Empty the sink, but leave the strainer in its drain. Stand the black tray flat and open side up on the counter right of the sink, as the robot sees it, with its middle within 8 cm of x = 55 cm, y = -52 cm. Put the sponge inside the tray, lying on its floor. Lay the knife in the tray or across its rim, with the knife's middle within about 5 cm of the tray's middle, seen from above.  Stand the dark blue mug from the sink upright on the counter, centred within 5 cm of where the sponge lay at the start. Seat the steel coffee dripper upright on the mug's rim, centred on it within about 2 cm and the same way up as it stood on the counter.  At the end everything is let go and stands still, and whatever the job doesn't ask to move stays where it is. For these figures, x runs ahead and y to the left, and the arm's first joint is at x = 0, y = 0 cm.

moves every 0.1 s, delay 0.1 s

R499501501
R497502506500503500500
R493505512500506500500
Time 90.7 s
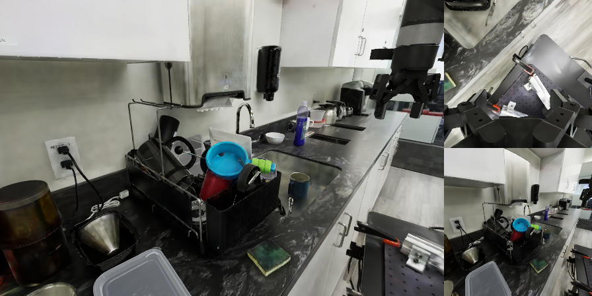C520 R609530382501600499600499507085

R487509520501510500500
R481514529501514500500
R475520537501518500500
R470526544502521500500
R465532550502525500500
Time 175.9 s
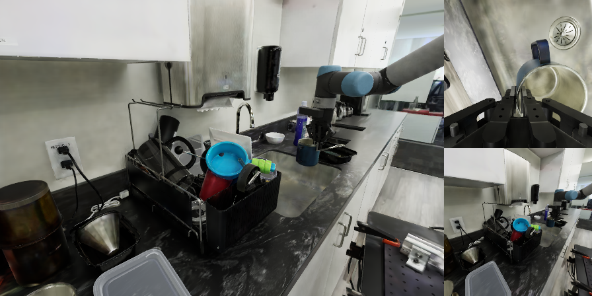C520 R599575456501600499455501590006

R500489492
R500495497
hold
R500503503
R500504504
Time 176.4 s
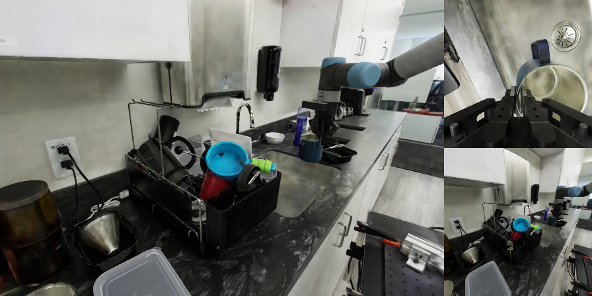C520 R599569452501600500455501590006

R500504504
R500504503
R500503503
R500502502
hold
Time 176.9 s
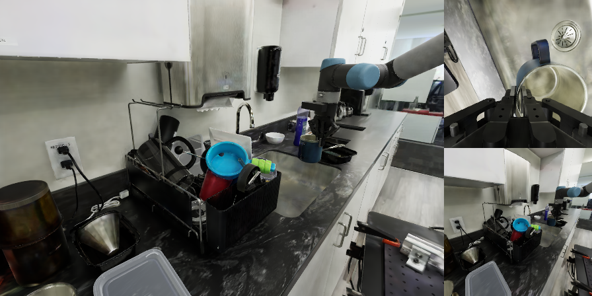C520 R599570452501600500455501590006

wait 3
R496499489500497500494
R484498459500491500494
R470499415500483500494
R460502366500474500494
R466502381500477500494
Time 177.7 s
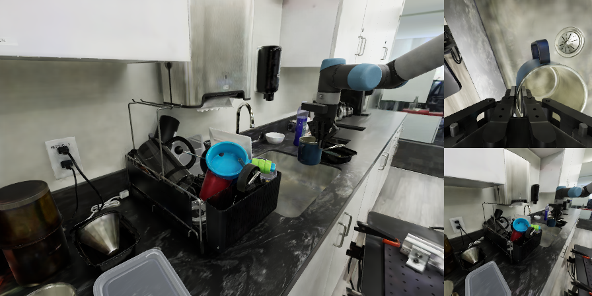C520 R596571444501600500450501587006

R471508353500472500494
R482507389500479500494
R490514367500474500494
R495511399500480501494
R503517382500477501494
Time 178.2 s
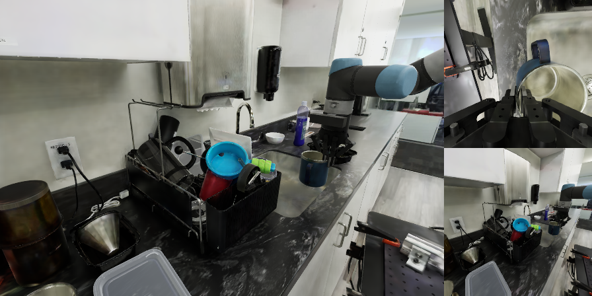C520 R587572406501600500430501571006

R510521383500477500494
R512520397500479500494
R511516424500485500494
R508511452500490500494
R505506473500495500494
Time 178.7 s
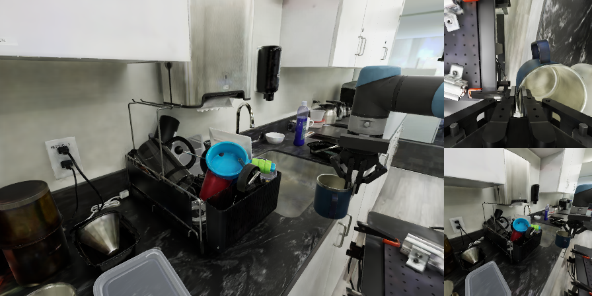C520 R589578376500600500416501555006

R503503486
R502501492
R501501495
R501500497
hold
